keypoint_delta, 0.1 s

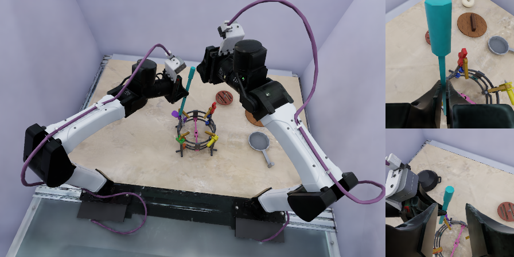R 51 459 467, -48 26 84, 88 18 45, 39. L -13 603 481, 80 35 49, 55 -12 -82, 6. Camera 864, 2 88 47, 100 -2 0

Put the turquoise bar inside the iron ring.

R499492500498494500506495504 L513479512512468494522462487
